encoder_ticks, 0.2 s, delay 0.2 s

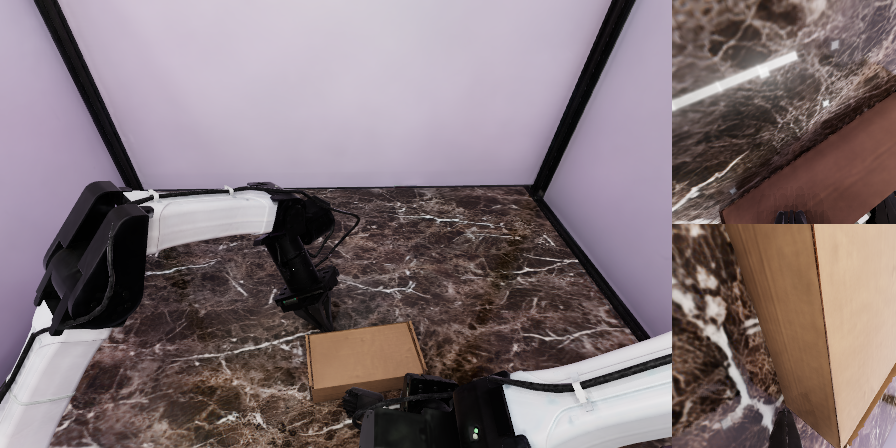R joints 88 99 50 -29 43 -3, 145 -109 35, 68 7 -73, 73 -16 67, 0. L joints -43 136 111 -67 36 -29, 263 24 42, -42 -41 -81, -10 -86 49, 0. Camera -87 1 580, 76 0 -65, 0 -100 -1
3051,3178,2614,1713,2534,2008,0,1564,3592,3311,1281,2453,1713,0

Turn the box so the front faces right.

3023,3165,2592,1765,2524,1949,1,1558,3570,3272,1313,2454,1695,0
